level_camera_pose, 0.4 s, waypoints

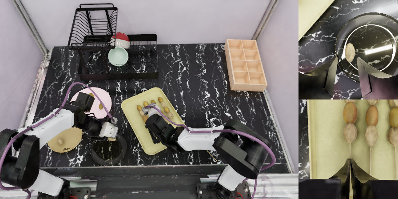R 11 925 406, -34 70 62, 88 0 48, 1. L -182 893 381, 65 76 -3, -25 17 -95, 36. Camera 956, -1 85 53, 100 1 0
R503731351466570562588500548001 L454723345565576497475517405036

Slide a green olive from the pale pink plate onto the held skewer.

R503731351466571562587500549017 L454723345565576497475517405037
